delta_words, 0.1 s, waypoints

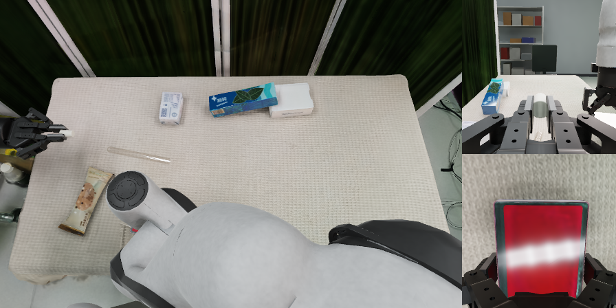R -185 809 128, -6 100 0, -20 -1 -98, 78. L -409 661 315, 100 0 0, 0 -1 -100, 13. Camera 859, 1 93 37, 100 -1 0

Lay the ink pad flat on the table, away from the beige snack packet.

R right 27 up 1 near 16 ccw 5 tipright 1 close 10 L right 0 tipaway 0 close 9
